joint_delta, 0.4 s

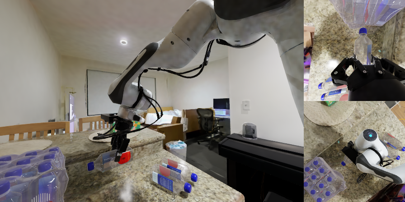R joints -4 9 10 -121 23 131 88, 574 115 127, 1 32 -95, 99 -11 -2, 53. Camera 113 328 363, 72 -70 2, -70 -72 -2

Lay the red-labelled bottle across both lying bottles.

R427350428336529445273483
